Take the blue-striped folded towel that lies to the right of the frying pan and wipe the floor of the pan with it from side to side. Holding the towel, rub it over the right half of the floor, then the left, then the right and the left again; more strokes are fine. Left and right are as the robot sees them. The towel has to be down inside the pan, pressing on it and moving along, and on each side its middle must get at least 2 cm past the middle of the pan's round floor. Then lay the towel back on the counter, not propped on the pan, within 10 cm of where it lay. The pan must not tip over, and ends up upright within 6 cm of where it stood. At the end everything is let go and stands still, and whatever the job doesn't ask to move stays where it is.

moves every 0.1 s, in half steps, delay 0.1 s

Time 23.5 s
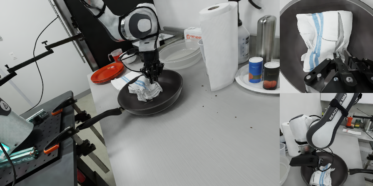C531 R486602422480596483581526552015e438455374

R534492414507500503490
R530492423505498503490
R515492444
R506494456
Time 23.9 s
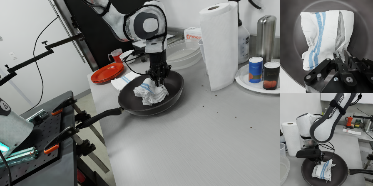C531 R492602411479596485582526551015e440455368

R500496461
R498498462
R498498462
R497498462
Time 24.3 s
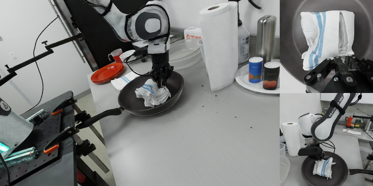C531 R494602407478596485582527551015e441455366

R496498460
R496496460
R496498460
R495496462
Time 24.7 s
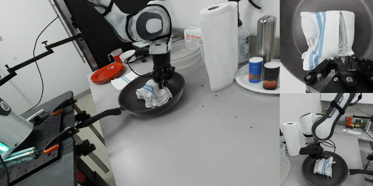C531 R495602405478596485582527551015e441455365

R492496469
R491496473
R489496478
R490494480
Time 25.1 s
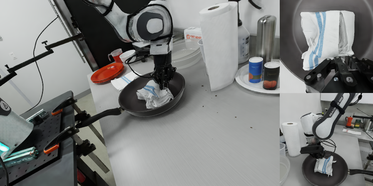C531 R496602403478596485582527551015e441455364

R500500500500500500490
R500500500
R502500508
R500500510
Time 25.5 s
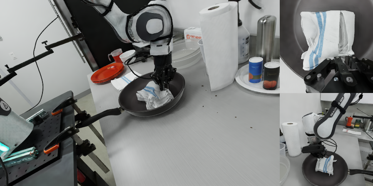C531 R496602401478596484582527551015e441454364

R500500510
R500500510
R500500510
R500500510
R500500510
R500500510
R500500510
R500500510
R502500508
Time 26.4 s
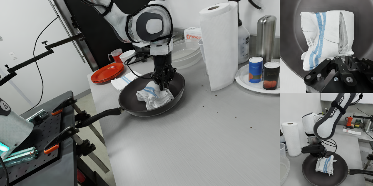C531 R495602402478596484581527551014e441454364

R501500506
hold
hold
R504500497
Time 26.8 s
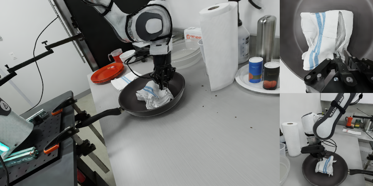C531 R495601403478596485582527551014e441454365

R504502497
hold
hold
hold
hold
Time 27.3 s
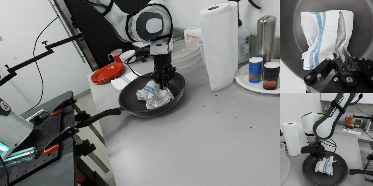C531 R496601402478596485582527551014e441454365

hold
hold
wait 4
R491498516
R484494534
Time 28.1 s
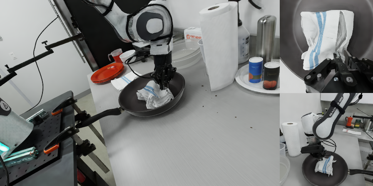C531 R496602402478596485582527551014e441454365

R474494554
R467492568
R471494559
R474496552
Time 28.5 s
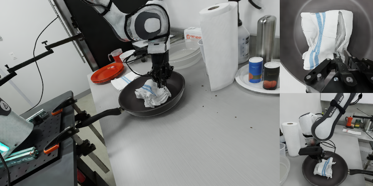C531 R492601409478596484582527551014e440454367

R478500545
R482500540
R485502536
R487500529
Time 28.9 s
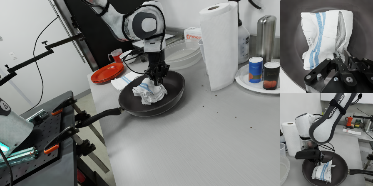C531 R490601415479596484582527551014e439455370

R489500527
R489500527
R487500529
R486502531
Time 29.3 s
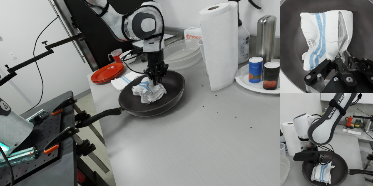C531 R489602416479596484582527551014e439455371

R486502531
R487502527
R488502521
R489502518
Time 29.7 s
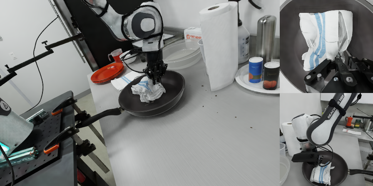C531 R489602418479596484582527551014e439456372

R491502516
R491502516
R491502516
R491502514
R492502512
